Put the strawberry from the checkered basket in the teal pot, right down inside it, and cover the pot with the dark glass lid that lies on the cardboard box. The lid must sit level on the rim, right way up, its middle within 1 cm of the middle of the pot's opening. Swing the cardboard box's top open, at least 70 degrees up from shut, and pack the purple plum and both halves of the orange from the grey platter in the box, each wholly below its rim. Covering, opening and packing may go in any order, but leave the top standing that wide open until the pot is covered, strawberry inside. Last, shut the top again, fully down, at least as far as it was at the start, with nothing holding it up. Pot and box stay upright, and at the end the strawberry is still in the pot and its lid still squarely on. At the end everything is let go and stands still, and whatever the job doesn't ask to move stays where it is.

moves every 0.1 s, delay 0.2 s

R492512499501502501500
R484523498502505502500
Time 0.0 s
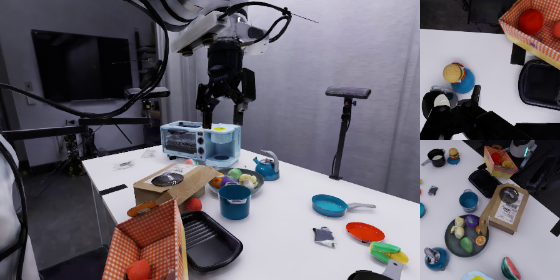C515 R504527361491593465435521573087e413448315

R474539497504508503492
R469545496505509503492
R466550496506509503489
R466551496506510503500
R466551497506510503491
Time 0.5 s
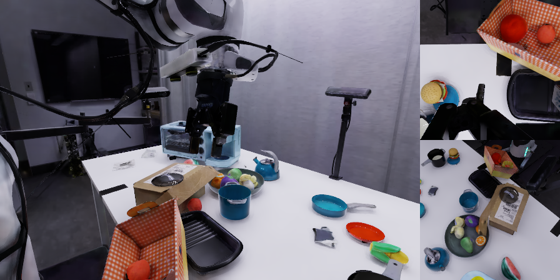C515 R491546359481594472444513582078e410448312

R466551497506510504495
R466551498506512504489
R467551497507513505493
R471548498505510503495
R474545499504506502500
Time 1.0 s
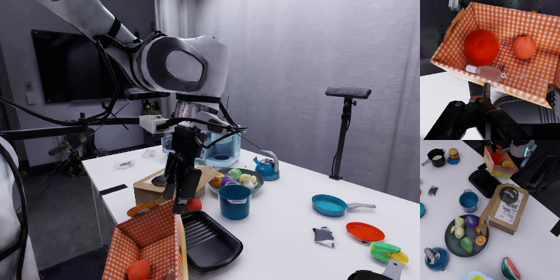C515 R473572358469594487462500592062e407449310

R481534503502504501500
R488525503502504501500
R496510502
R499502502
R500499501
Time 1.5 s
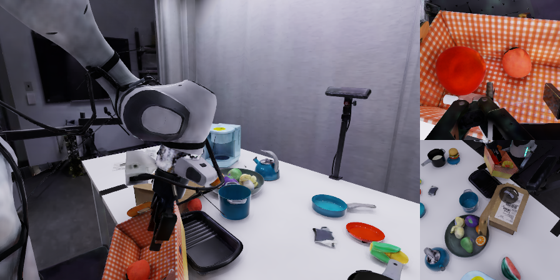C515 R464588357466594493470496595062e410448311

R500499501
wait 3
R493512501501498500500
R486526501502496500500
R482539501502496500508
R482542503502496500508
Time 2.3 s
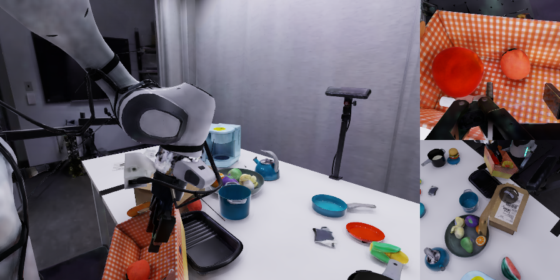C515 R461592358466594494467494594062e413448314

R486535504501498500505
R489530504
R493522502500500499460
R494519500500500499460
R497511500500500500460
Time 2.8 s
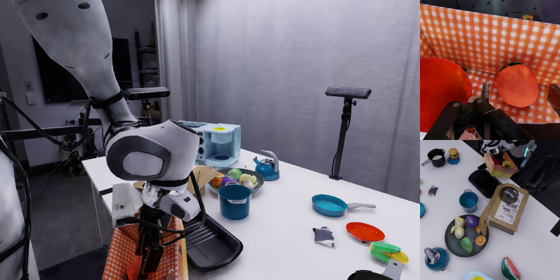C515 R454609359466594494464493593067e425448323

R499504500501500500460
R501499501501500500460
R501500500500500500460
R500500499500499500460
R500500499500499500460
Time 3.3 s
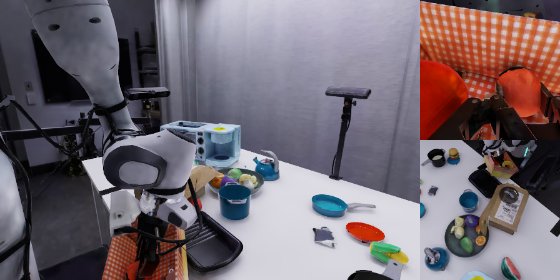C515 R454611359466594494464493593042e428449326

hold
hold
R504491500
R507481501
R511463499
R512454496
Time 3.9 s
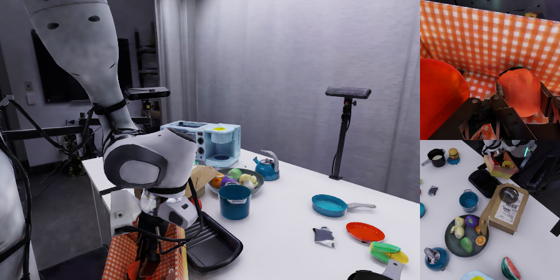C515 R455608359467594494463493593042e423449322

R515444493
R517438492
R523439505499504498490
R527444518499508496490
R531459536498511494490
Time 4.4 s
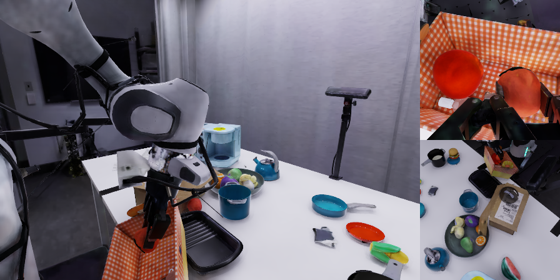C515 R466577359469595496467494594042e406449309

R533468545498513493490
R537482553499514492490
R539491555500514492490
R540501554500513493490
R540505554499512493490
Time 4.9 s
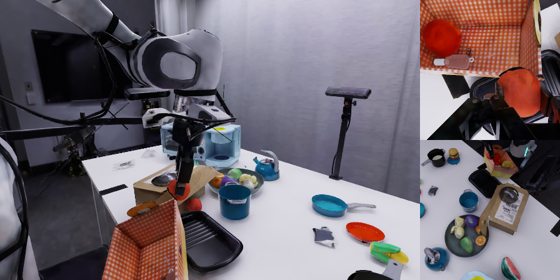C515 R483565380481598499489499599042e410449314

R540508554499512493490
R540508555499512493490
R540512553499511493490
R541516552499510493490
R536523548499508495490
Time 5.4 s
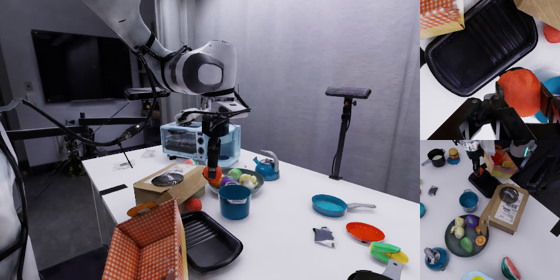C515 R504569407494600501511500599042e431451331

R533525545499505497490
R524520533499503498490
R518514524500502499490
R507505509
R502500504
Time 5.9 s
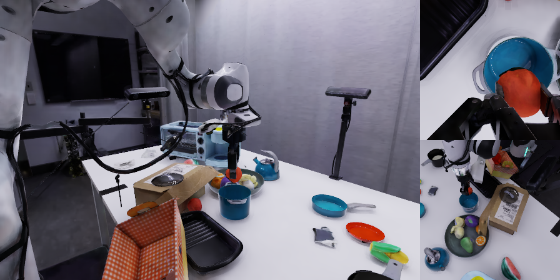C515 R519580426499600500520500598042e448459344

hold
R498499500
hold
hold
hold
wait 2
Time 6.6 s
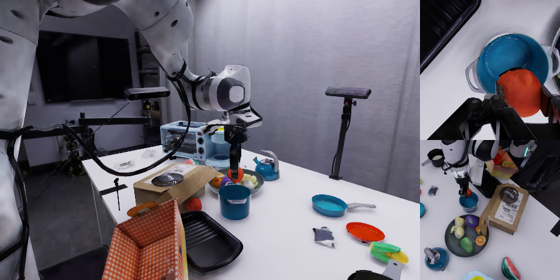C515 R519580427500600500520500598042e450461347

hold
R499514501
R498528502
R500539503
R502538503
R502533501
R501532501
R501527501500500499517
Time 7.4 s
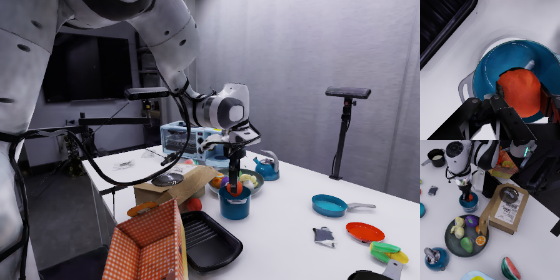C515 R518596427499600500520500598042e455466350

R502522502500500499517
R501510502500500499517
R501503501500500500511
hold
hold
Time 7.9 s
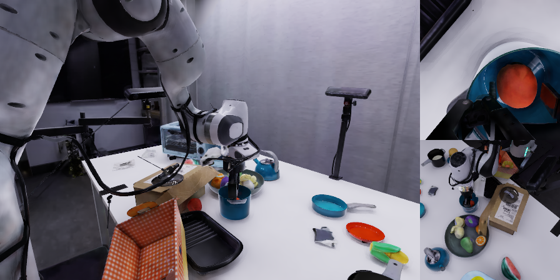C515 R518605427500600500520500598059e458469354

hold
hold
hold
R500489501
R500478501
R500459500500502500500
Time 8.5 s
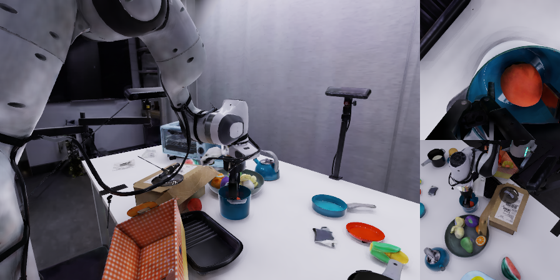C515 R519604427500600500520500598059e457468352

R499451499
R488446500500505500500
R476447501500508500500
R456458503499513498494
R444470503499518497494
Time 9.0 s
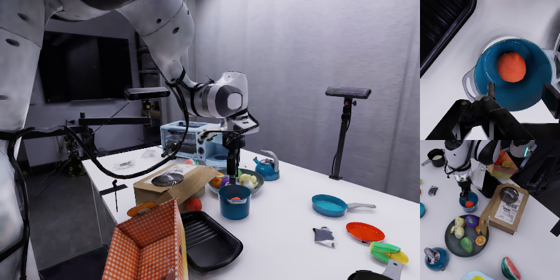C515 R515579428500600500528500596059e447460346

R437481504500518497491
R440482503500517497495
R441480503500516498491
R439480503499516498495
R441486503500515498494
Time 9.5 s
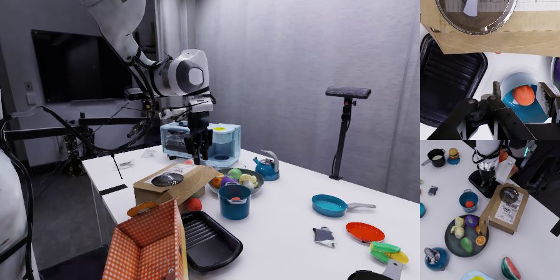C515 R484566431504600498556499583046e430452337

R445492503500514498500
R459501502500510499500
R472504502500506499500
R489503500
R497501500
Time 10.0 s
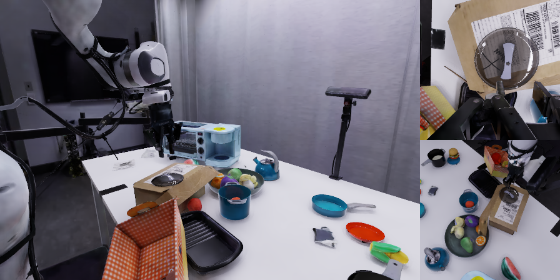C515 R460563433506600496572498570040e420449331

hold
hold
hold
hold
R501512501
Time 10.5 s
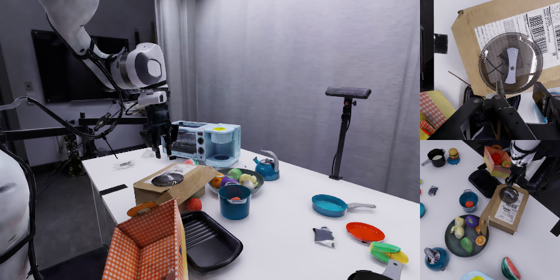C515 R459563433507600497572497569040e421450332

R501525502499501500500
R502534503
R503532504
R503523502
R502519500
R502516501500501500460
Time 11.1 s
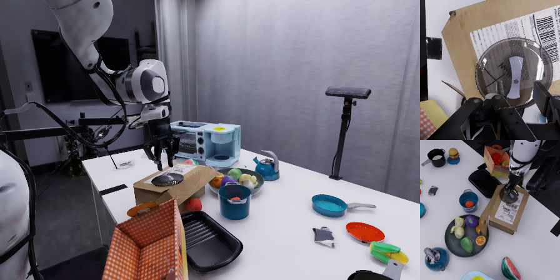C515 R459576433506600496573498569040e425451337

R502515501500501500460
R502508500500500500463
R501503500500500500473
R501499500500500500482
R501499500500500500488
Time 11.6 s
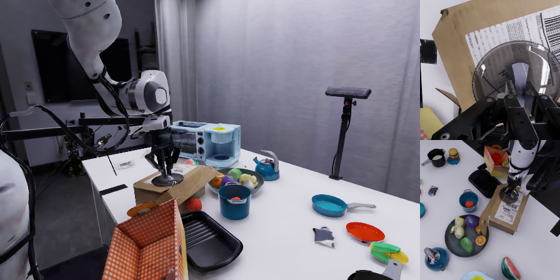C515 R460582433506600496573498568012e427452340

R500499500500500500488
R501490500500499500488
R502480500500497500490
R515477498500487501490
R526482497500478502490
R539494496500474503490
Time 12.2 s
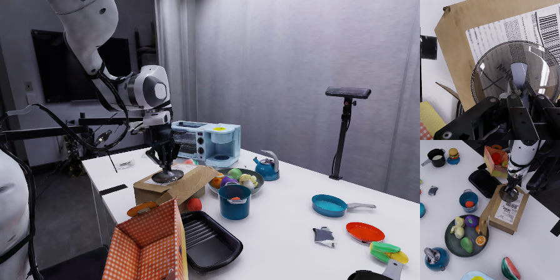C515 R462575433507600497566498575012e427451338

R542499497499472502490
R541502498499472502490
R543501498500471502490
R543500497500471503490
R542501497500471503490
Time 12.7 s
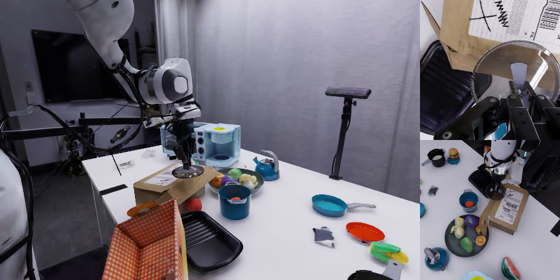C515 R483574431505600499520500598012e431452338

R541504498499471503490
R542505498500472502490
R546510498500475502490
R550514497500479502490
R540516498499485502490
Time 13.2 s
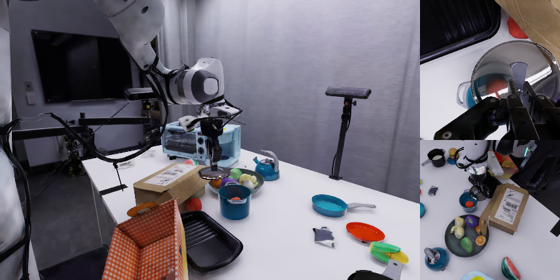C515 R506575428502600500468500595012e441456342

R530513499499490501490
R511505501500495500490
R503500501
hold
hold
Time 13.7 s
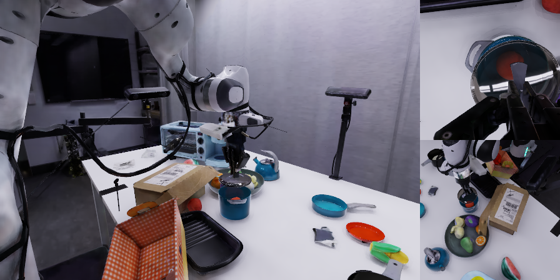C515 R519580427500600500453500588012e450461346

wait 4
R499512501
R499524501
R501529502
R503523502
R502513501
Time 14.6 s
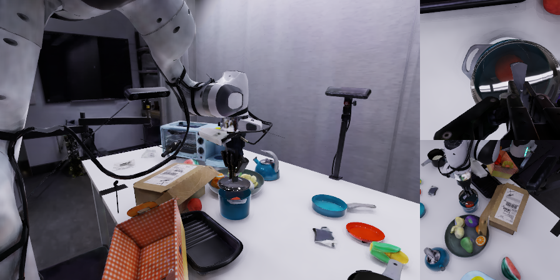C515 R518588427499600501453499588012e451462347

R501511501
R501508500500500499528
R502505500500500499528
R500502500500500500527
R501501500500500500518
